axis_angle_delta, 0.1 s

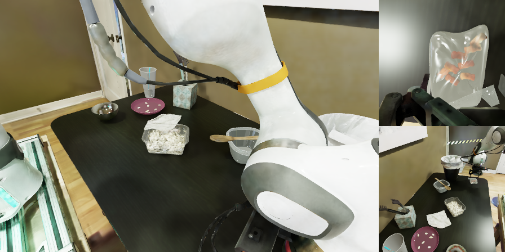R 374 -533 64, 0 1 -100, 98 21 1, 88. Camera 137 -496 519, 56 61 -56, 76 -65 5

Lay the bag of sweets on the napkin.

position: 0.3 -1.1 -3.1; rotation: -0.95 -0.21 0.22 2.0; gripper: 8.7
